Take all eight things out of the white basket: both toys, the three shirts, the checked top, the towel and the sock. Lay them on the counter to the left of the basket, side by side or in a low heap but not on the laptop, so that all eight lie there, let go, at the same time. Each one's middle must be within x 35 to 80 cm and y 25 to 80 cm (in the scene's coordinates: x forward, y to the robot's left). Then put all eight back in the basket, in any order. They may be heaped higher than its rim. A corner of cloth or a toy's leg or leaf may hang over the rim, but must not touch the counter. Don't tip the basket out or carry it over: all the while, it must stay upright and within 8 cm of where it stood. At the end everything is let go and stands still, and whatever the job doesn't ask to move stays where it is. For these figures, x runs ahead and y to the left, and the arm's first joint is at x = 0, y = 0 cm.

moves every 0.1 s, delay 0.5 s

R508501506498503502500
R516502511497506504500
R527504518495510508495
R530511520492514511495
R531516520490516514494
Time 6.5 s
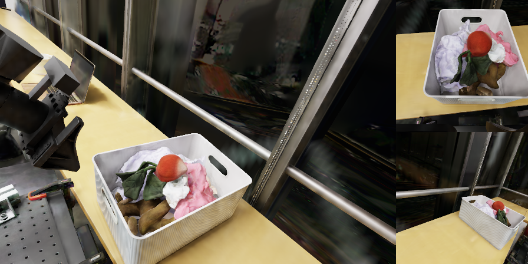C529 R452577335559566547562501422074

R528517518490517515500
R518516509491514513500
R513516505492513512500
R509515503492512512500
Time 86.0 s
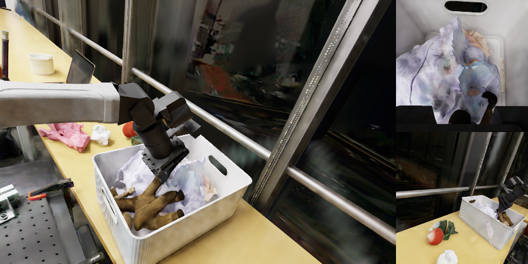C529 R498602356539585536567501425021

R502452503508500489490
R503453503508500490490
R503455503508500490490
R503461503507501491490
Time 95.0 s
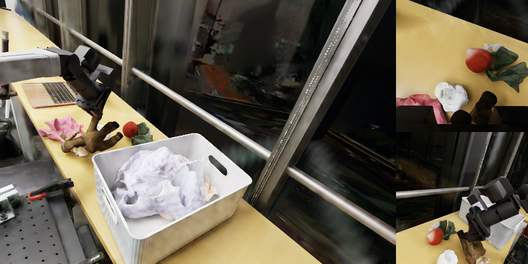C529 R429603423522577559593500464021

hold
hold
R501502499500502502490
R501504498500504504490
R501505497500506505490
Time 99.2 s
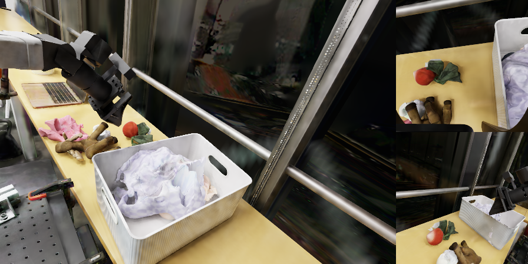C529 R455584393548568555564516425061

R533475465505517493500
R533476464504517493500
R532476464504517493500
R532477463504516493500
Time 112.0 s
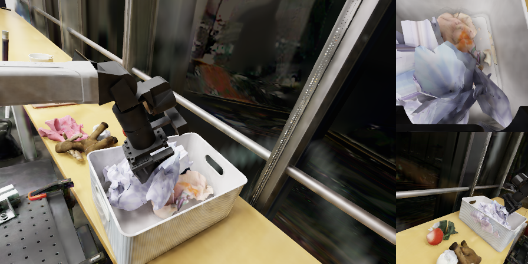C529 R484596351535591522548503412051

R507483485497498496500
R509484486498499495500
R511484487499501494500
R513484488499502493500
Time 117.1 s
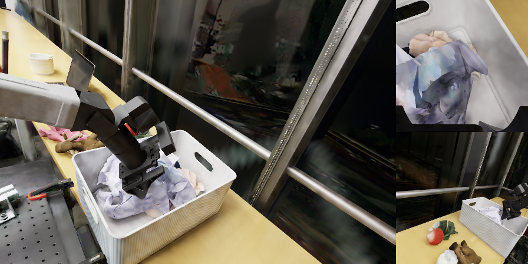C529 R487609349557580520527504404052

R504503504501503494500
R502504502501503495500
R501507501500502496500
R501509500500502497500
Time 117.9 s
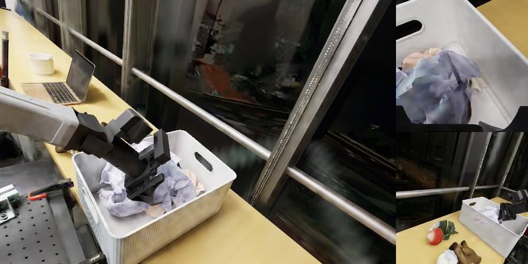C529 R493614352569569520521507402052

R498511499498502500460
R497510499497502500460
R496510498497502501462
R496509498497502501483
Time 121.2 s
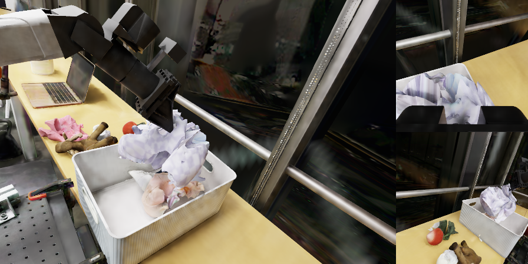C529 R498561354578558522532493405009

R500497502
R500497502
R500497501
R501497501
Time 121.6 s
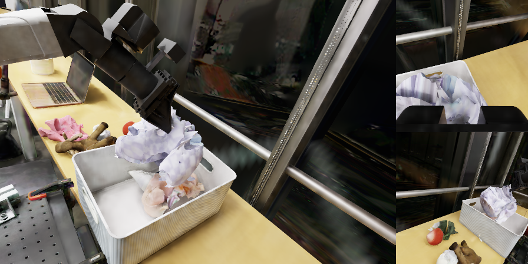C529 R497561354578559523535491407009

R501497500
R501497500
R501497500
R501497500
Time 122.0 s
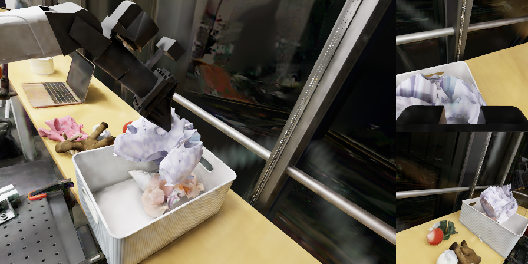C529 R496561355577559524536490407009

R501497500
R501497500
R500498499
R500498499
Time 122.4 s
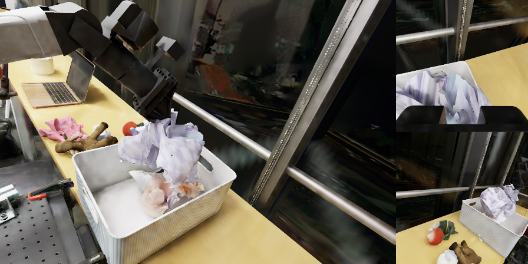C529 R496561355577559524536490407009

hold
hold
hold
hold
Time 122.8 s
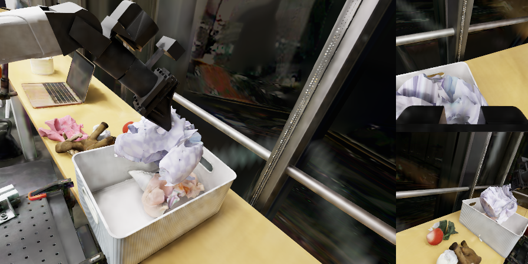C529 R496560355577559524536491407009

hold
hold
hold
hold
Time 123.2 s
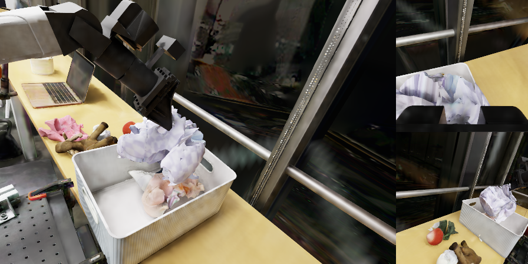C529 R497560355578558524536491407009

hold
R499498499
R499498499
R500497499
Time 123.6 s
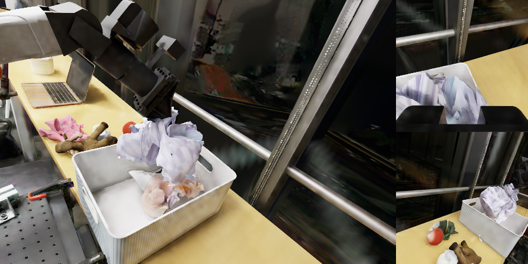C529 R497560355578558524536491407009

hold
hold
hold
hold
R506491506502499496492
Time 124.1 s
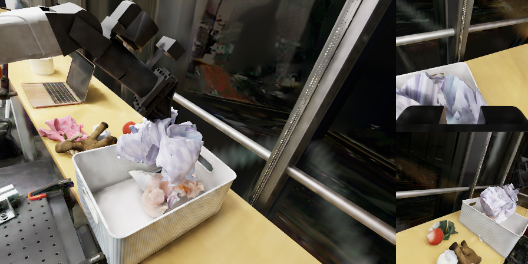C529 R496560355578558524536491407009

R511483512503497491492
R516472524506494484492
R520465534507492480492
R514466544507490479492
R507470548507490480492
R503476548506490483492
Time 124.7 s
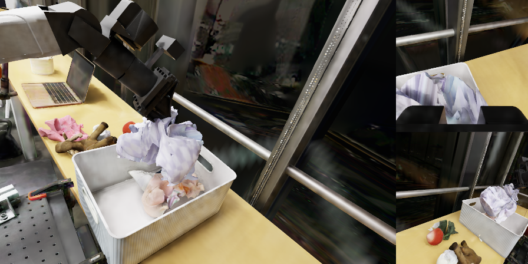C529 R497559355578557525536491407009

R495486546504491487492
R490491544503493489492
R486498544502493491492
R490503532500495494492
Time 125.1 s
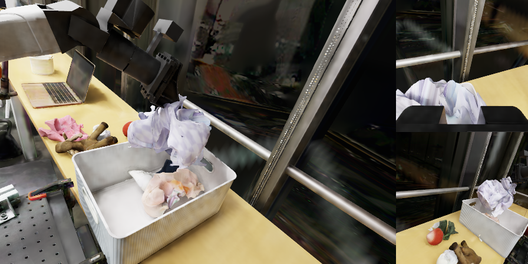C529 R500550364585542533540491409009

R488503531500496495492
R488503531501496495492
R484505536501496495492
R487509531499496497492
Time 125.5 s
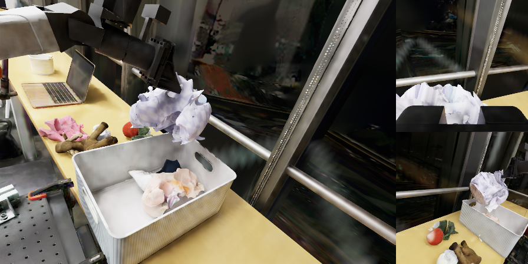C529 R496544379585527545549491413009

R486512534499496497492
R487515536499496497492
R487517541499496497492
R491520536498496498492
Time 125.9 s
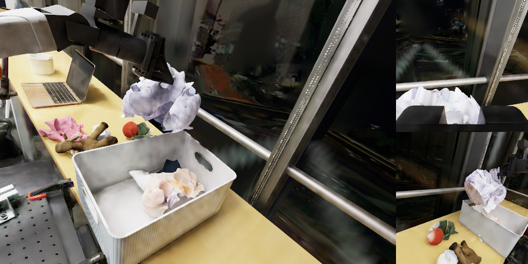C529 R491543387584523550552491415009

R491525539498495498492
R491526540498495498492
R489524544499494497492
R492523538499495498492
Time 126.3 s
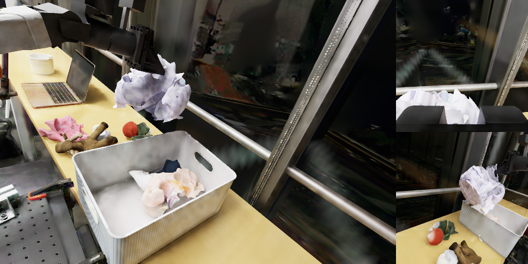C529 R484540396582518555557492418009

R492527539499494498492
R494530539499493498492
R494532543500492498492
R494529537499493498492
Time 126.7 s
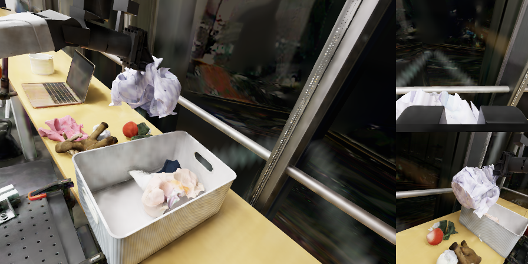C529 R479543406579516559561491421009

R494535537498492499492
R494539537498491499492
R495542539498490500492
R496538533498491500492
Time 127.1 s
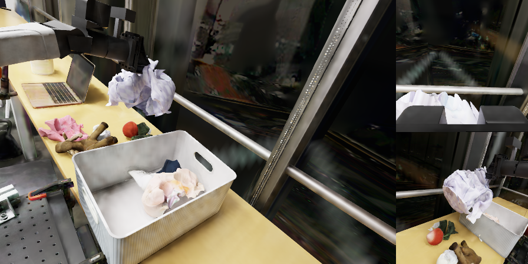C529 R475548415576515563565491424009

R497546531496492501492
R497549529496492502492
R498554529496492502492
R498548525496493502492
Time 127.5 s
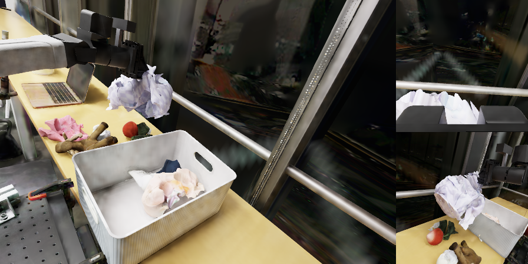C529 R473555423573515567569490428009

R499553522495494503492
R500558519494495504492
R500559518494495504492
R501563516493496505492
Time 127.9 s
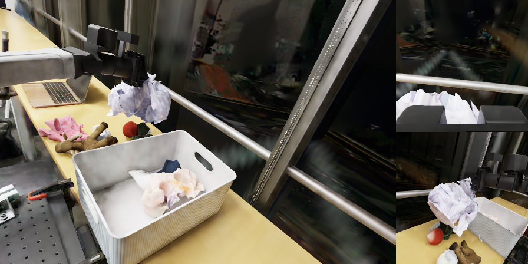C529 R473565429568518571573490432009

R502564514492496505492
R502559511493497505492
R502554510493497505492
R501546509495497504492
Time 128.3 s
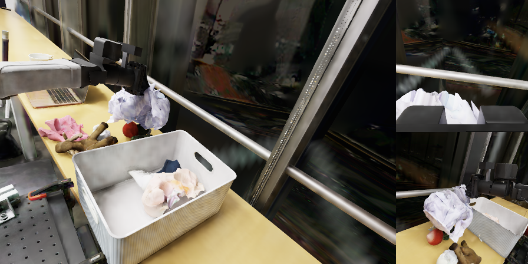C529 R473574433566521572575490435009

R501541508495497504492
R501535507496498504492
R501533507497498503492
R501533506497498503492
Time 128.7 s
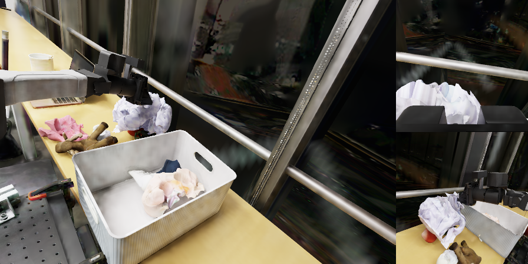C529 R474585435564526572576489437009

R501534506496498504492
R501537506496498504492
R502539506496498504492
R501538505495498504492
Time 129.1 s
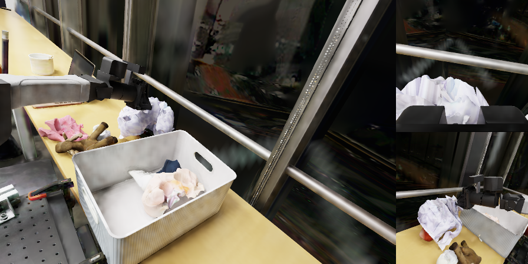C529 R473589436563528572577489437009

R501535505496498504492
R501532504496498503492
R501529504497498503492
R501528504497498503492
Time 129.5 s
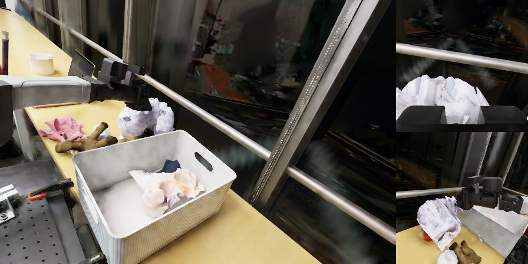C529 R474591437563529572577489438009

R502528503497498503492
R502525503497499503492
R502518501498499502492
R501507501
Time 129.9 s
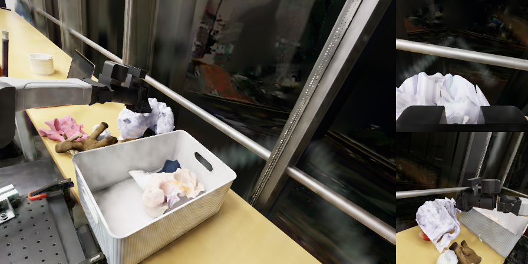C529 R473593437562530572578489438009

R499498500
R499495500
R499495500
R499495500
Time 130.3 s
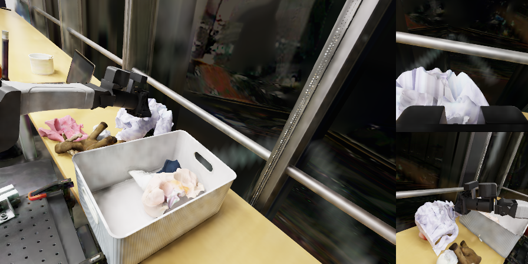C529 R474599438561533572579489439009

R499495499
R499495500
R499495499
R499495500
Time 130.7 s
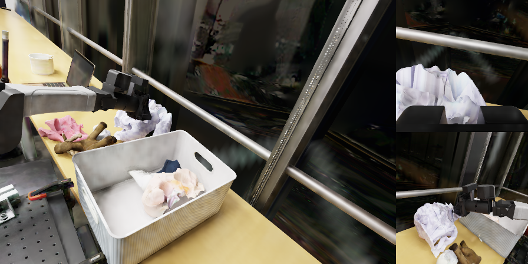C529 R474601438560534573579490440008

R500495499
R499496499
R497483496
R494470493501500499492
R490451487502500498492
R487434483503500497492
R478424484504498497492
R471423487504497496492
R461444495502495497492
R454465502499493498492
R454483506497493499493
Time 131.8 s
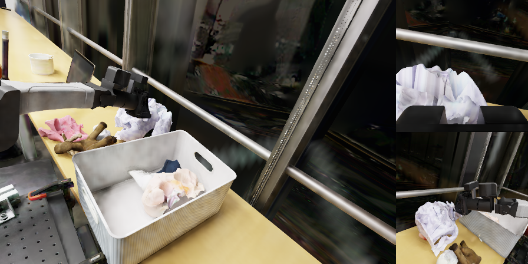C529 R473594435560534573579490440008

R455497509495493499493
R458502510495493499493
R460501509496493498493
R459499510497493497493
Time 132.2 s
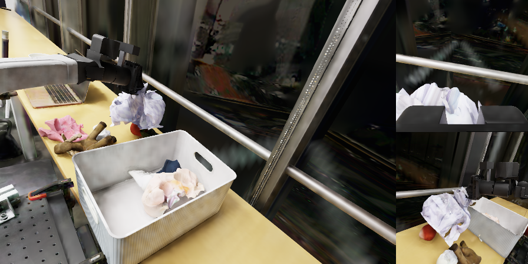C529 R466572433558526577581491442008

R458497510498493497493
R458495511499493497493
R458496512499493497493
R459499513499493497493
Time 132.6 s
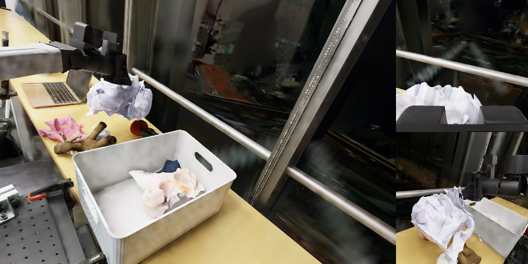C529 R451570438551527582586491449008

R462501514499493497493
R466510516499494497493
R471520519498495497493
R475530521497495498493
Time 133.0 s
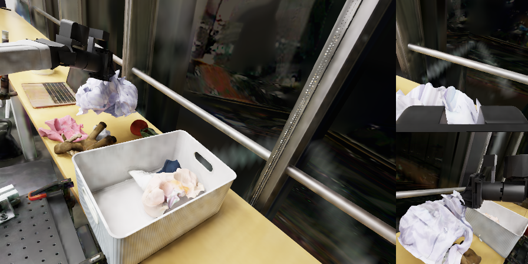C529 R435571443543529586590490459008

R483543523496497498493
R489553523496498499493
R494548519496499499493
R497543517497499499493
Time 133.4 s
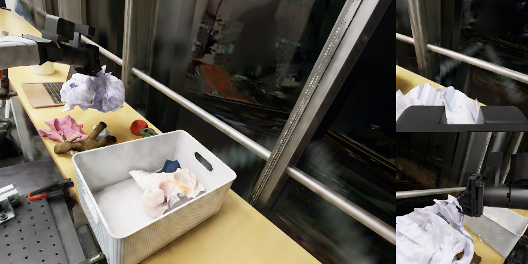C529 R424571447537528589593489465008

R498535515
R498526513
R497524513500499498493
R496525512
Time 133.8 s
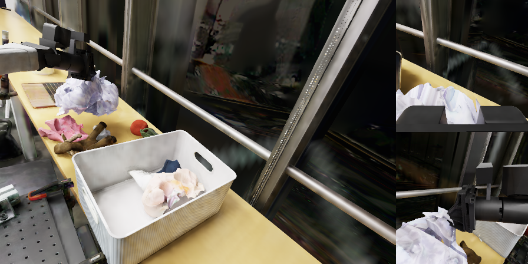C529 R418580452533531589594488469008

R496528512
R496526510
R496523509498499499493
R497520509
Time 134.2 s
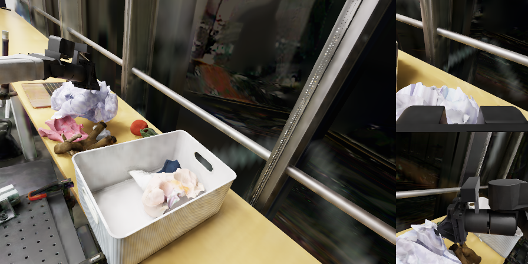C529 R418588454533534588595488470008

R497519509
R496523508
R496525508
R496523508
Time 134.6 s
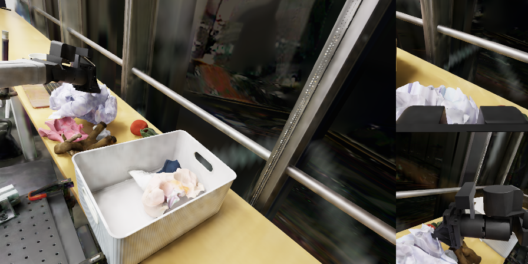C529 R418592455532534588595488470008

R496522507
R496520506
R496518505
R496517505
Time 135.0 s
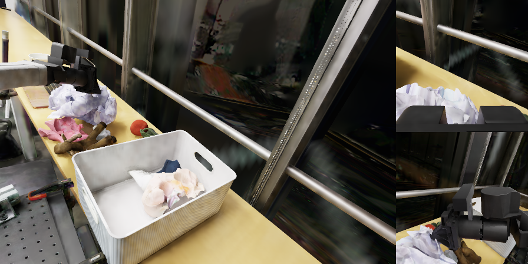C529 R418593456532534588595488470008

R496516504
R497513503
R499506501
hold
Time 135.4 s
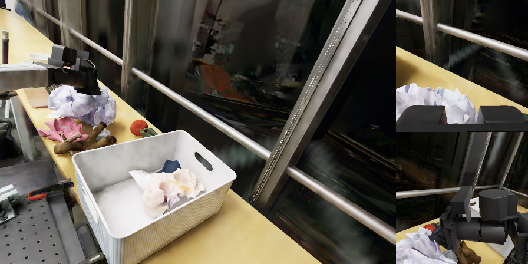C529 R418594457532534588595488470008

R503495499
R503495499
R503496499
R502496499
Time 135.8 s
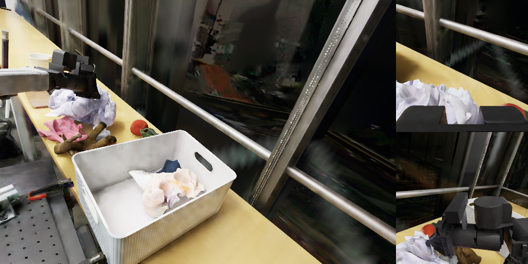C529 R416600458531535588595487471008

R502496499
R502497499
R502497499
R502498499
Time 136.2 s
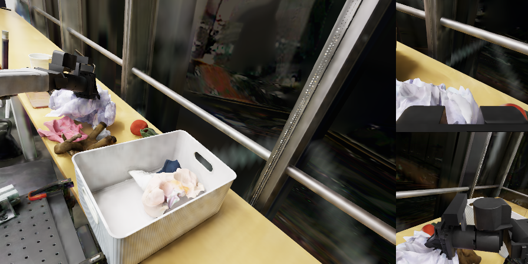C529 R416600458531535588595487472008

R501499499
hold
hold
hold
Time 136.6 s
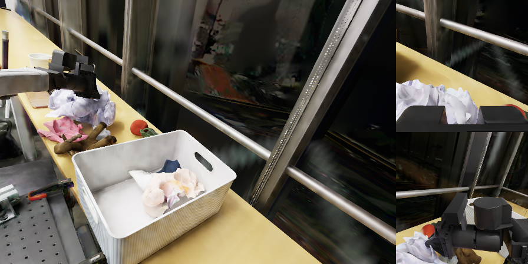C529 R416599458532535588595487471008

hold
hold
R501509501498499501493
R502519502498498501493
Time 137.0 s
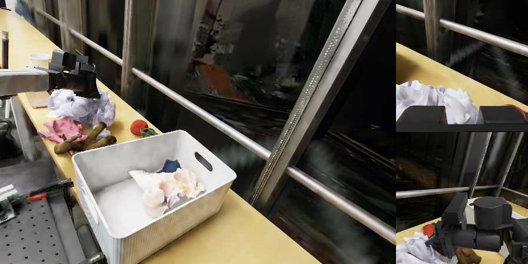C529 R416599458532534588595487471008

R502528504497497501493
R501541505496496501493
R502548506496497501493
R503553505495497502493
R502546503495497502493
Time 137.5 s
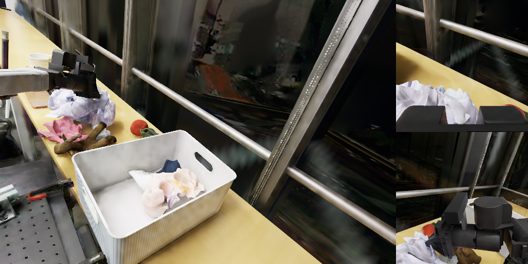C529 R416599458532534588595487471008

R501538501495498502493
R502532499495498501527
R502530499495499501527
R502530499495499501524
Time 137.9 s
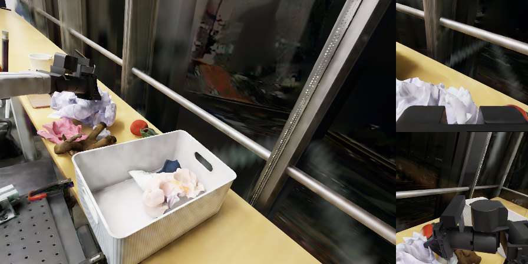C529 R417602460531534589595487471008

R501529499496498501500
R501524499496498501500
R500514499
R499512498
